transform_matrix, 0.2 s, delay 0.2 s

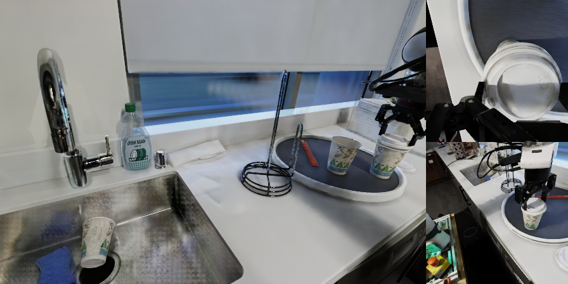R 488 -245 149, 0 -1 -100, 100 1 0, 80. Camera 146 547 392, 84 -36 -41, -37 -93 5
matrix: -0.007 1.000 -0.004 0.488 1.000 0.007 -0.011 -0.245 -0.011 -0.004 -1.000 0.149; gripper: 0.080

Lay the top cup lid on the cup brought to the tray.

matrix: -0.004 1.000 0.001 0.490 1.000 0.004 0.002 -0.242 0.002 0.001 -1.000 0.147; gripper: 0.040
